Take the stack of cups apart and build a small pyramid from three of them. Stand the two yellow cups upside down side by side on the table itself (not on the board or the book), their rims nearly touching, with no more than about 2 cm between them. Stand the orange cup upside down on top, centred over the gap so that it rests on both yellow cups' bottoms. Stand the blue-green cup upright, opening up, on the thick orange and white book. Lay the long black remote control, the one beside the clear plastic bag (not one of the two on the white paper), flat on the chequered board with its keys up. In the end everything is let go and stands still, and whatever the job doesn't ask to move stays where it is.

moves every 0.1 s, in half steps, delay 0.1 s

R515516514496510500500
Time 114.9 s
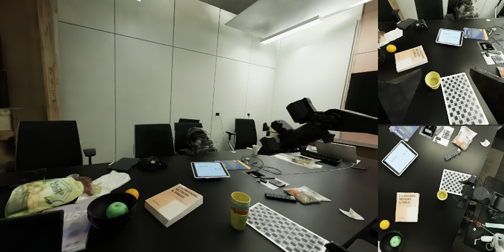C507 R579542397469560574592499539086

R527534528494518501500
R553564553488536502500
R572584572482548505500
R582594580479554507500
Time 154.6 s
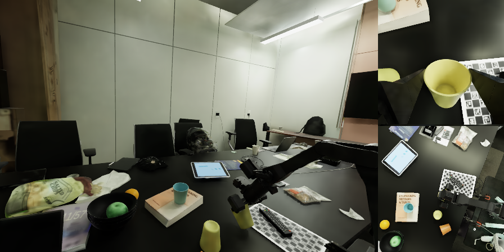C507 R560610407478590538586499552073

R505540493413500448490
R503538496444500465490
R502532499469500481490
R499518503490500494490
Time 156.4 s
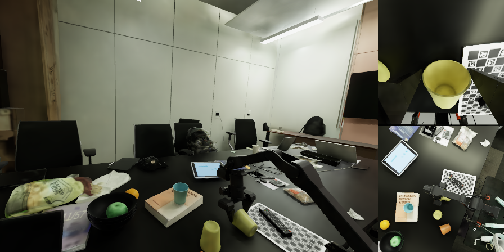C507 R561622406510599486585499552086

R503502494519500513500
R506504490539500524500
R509510483559500536500
R507504487552500531500
R513504481560500537500
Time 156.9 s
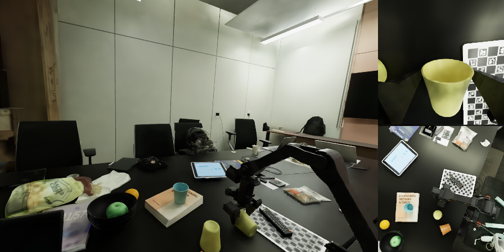C507 R562623404492599514586499552086

R510500485545500527500
R513504481552500531500
R513496481563500538500
R512502477555500533500
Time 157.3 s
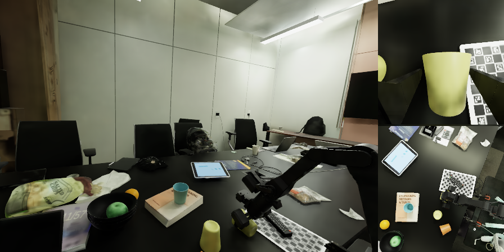C507 R564623400472583548586499551086

R508496486537500521500
R504498495517500509460
R501502497505500504460
R498500501500500500472
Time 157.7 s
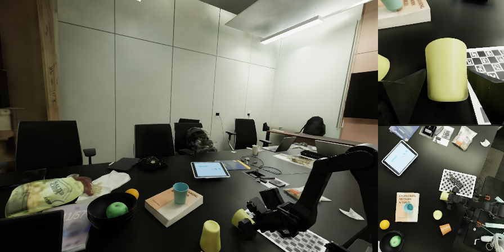C507 R565622398461565566586499552068

R500504500499500498480
R502502499499500498480
R502504499500500500480
R502504499
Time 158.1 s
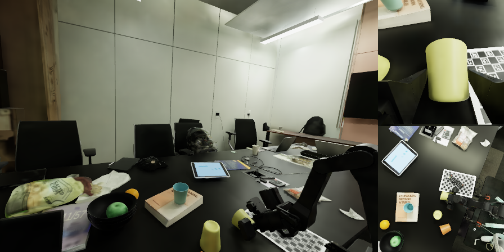C507 R565622399461565566586499552065

hold
hold
hold
R501484497492510511490
R499464498485522522490
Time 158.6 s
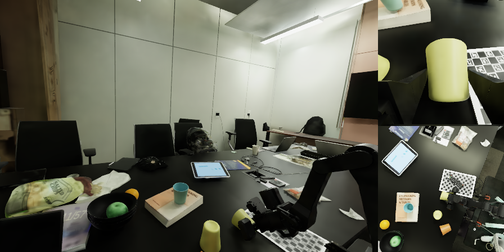C507 R565622398461565565586500551065

R487454501470544549490
R474454503460560568490
R464470502452566578490
R459482500449566577490
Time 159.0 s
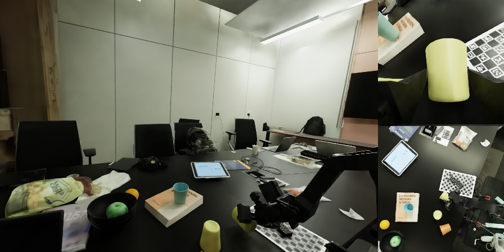C507 R563615398460566563590539517065

R456490499446566576490
R457490501445566574490
R459492500443566574490
R459490500442566572490
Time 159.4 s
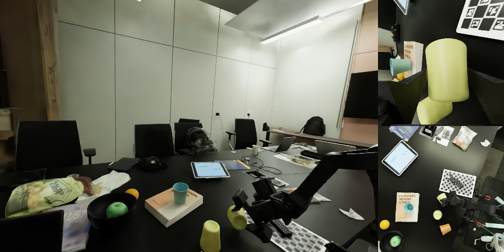C507 R556614397454567558554573459065

R458490498441566570490
R457490501440566568490
R457490501436564566490
R459490500433566565490
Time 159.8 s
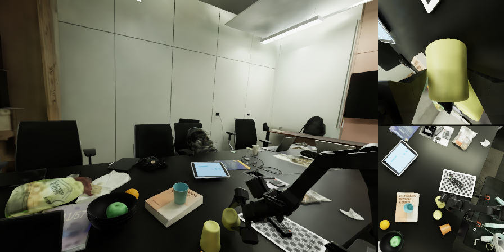C507 R548614397448567553491558419065

R463500500438564560490
R466510501444560555490
R480516502462540535490
R489518501478524522490
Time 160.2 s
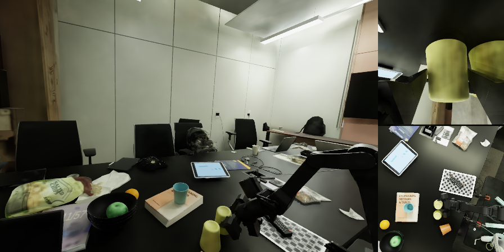C507 R542616396444567549441509420065

R497510502493508508490
hold
R497496504
R497496504
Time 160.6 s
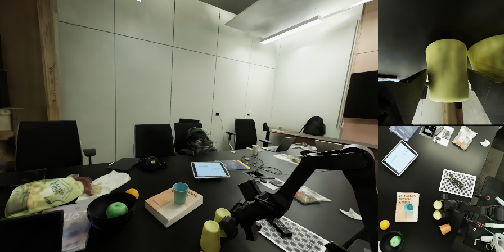C507 R541619396444567548436501423065

R499494503
R498496501
hold
hold
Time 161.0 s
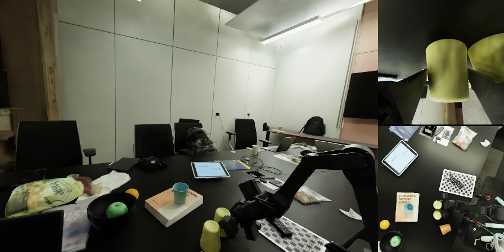C507 R541618396443567548436501423065

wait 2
R502504499
R501510493497502502490
R501514493
R501514497
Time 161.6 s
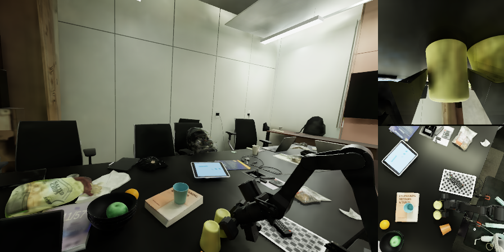C507 R541619395443567548435500424065

R502508499499500498514
R502502499499500498513
R500500500500500500511
hold
